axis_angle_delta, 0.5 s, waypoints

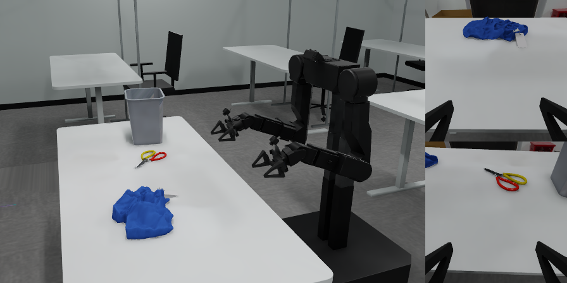R 557 -235 91, 92 -1 -38, 0 -100 2, 99. L 561 236 104, 94 0 -34, 0 -100 0, 99. Base. Camera 1290 1616 788, -34 -88 -34, -93 36 0

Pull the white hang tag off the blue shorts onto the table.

base: 1.8 1.7 0.5
